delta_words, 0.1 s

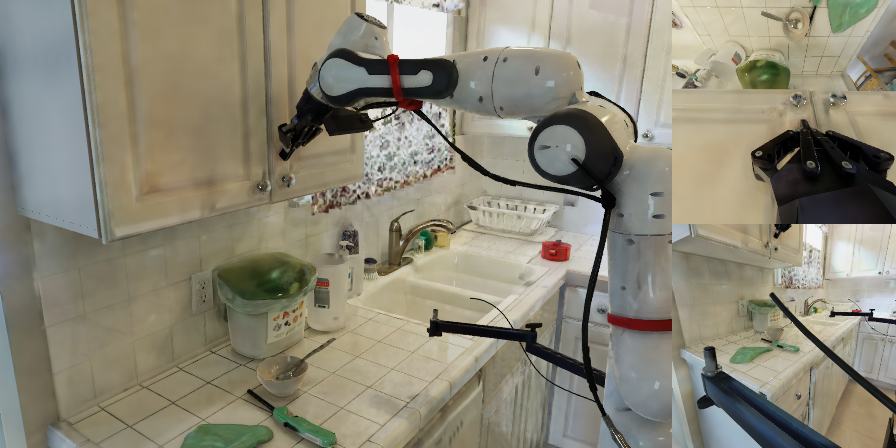R -112 155 1205, -52 77 37, -59 0 -81, 0. Camera 736, 0 25 97, 100 0 0

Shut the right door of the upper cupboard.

R right 7 down 3 near 2 ccw 1
